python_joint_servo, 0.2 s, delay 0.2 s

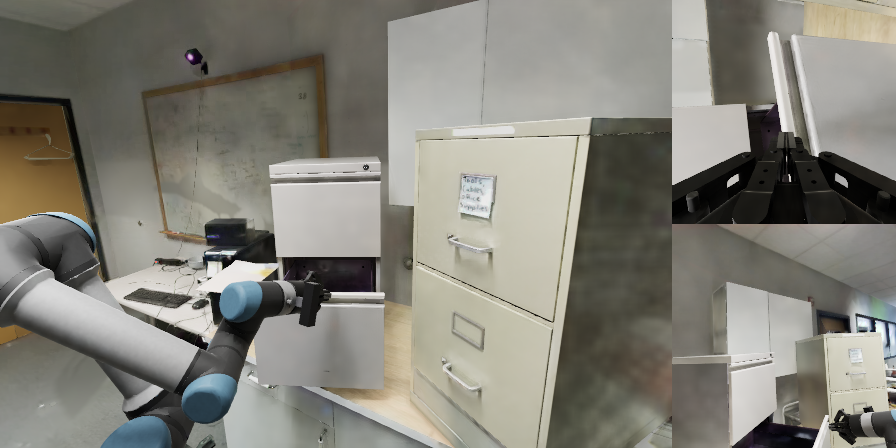R joints -234 -114 148 -184 -44 66, 459 -97 361, 94 -5 -35, -35 0 -94, 1. Camera -200 -565 749, 82 52 -24, 53 -85 -4
arm.servo_j([-4.077, -1.984, 2.583, -3.210, -0.762, 1.151])
arm.gripper.move(0.001)

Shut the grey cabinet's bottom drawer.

arm.servo_j([-4.121, -1.590, 2.456, -3.348, -0.761, 1.059])
arm.gripper.move(0.000)
